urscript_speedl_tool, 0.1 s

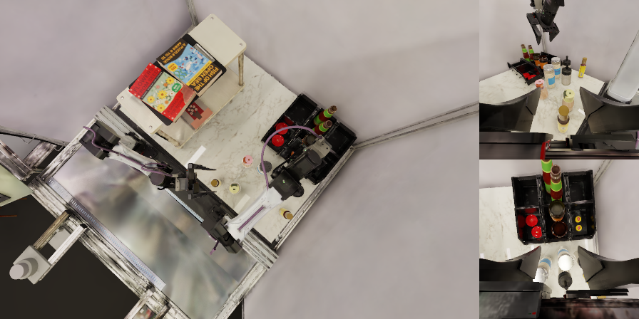R 244 773 109, 53 67 51, 71 -2 -71, 83. L -118 802 12, 99 -17 1, 2 1 -100, 86. Camera 1024, -1 99 13, 100 1 0

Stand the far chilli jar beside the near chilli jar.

speedl(in_tool([0.011, 0.001, -0.044, -0.03, 0.02, 0.01]), a=5) # right
rq_move(7) # right
speedl(in_tool([0.000, 0.000, 0.000, 0.00, 0.00, 0.00]), a=5) # left
rq_move(0) # left
